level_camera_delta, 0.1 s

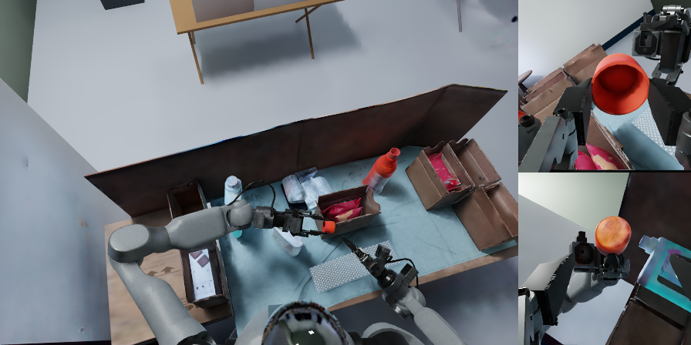R 269 1023 275, -72 -34 60, 0 87 49, 75. L 200 993 317, 99 9 -13, -16 48 -86, 42. Camera 1307, -2 88 47, 100 2 0

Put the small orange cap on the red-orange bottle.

R470482523501499501500 L500500500500500500458
